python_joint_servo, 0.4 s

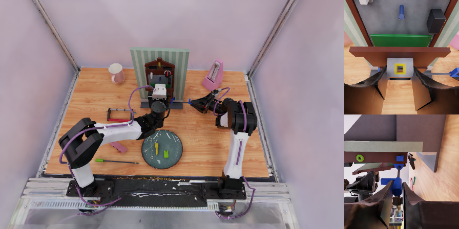R joints -5 136 58 81 -65 93, 444 -176 86, 49 87 0, -1 1 -100, 15. L joints -51 106 63 34 -50 -7, 406 3 193, 99 -1 -11, -1 -100 0, 40. Camera -120 -49 917, 50 -1 -86, 1 -100 2
right.servo_j([-0.087, 2.374, 1.012, 1.411, -1.136, 1.626])
right.gripper.move(0.015)
left.servo_j([-0.893, 1.848, 1.100, 0.598, -0.874, -0.119])
left.gripper.move(0.040)

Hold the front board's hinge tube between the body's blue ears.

right.servo_j([-0.032, 2.367, 1.009, 1.402, -1.089, 1.611])
right.gripper.move(0.000)
left.servo_j([-0.893, 1.849, 1.100, 0.597, -0.873, -0.116])
left.gripper.move(0.000)
